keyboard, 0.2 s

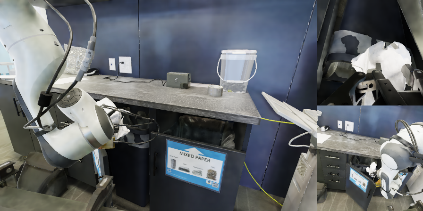R -223 355 647, 4 70 71, -100 4 2, 37. Camera 226, 1 32 95, 100 -2 0

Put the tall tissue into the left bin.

> d16 f4 w40 i2 e3 x37
